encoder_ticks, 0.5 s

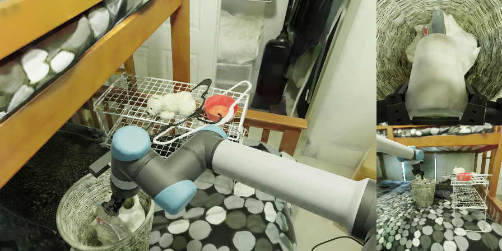R joints -158 -65 76 -117 -90 -2, 626 396 326, 25 10 -96, 40 -92 1, 55. Camera 144 470 989, 66 -38 -65, -50 -87 0
248,1307,2915,715,1027,2026,55

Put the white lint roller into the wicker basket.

244,1342,2906,725,1039,1988,15
